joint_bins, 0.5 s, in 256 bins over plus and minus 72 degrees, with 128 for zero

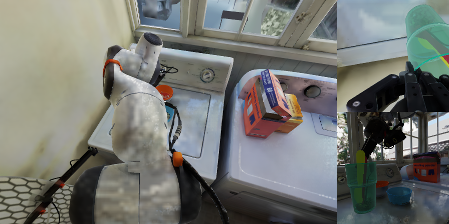R joints 1 21 22 -89 20 121 -66, 643 327 187, 5 47 -88, -98 19 5, 5. Camera 161 -36 769, 55 19 -81, 29 -96 -3

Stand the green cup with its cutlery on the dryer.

128 128 128 128 128 128 128 0
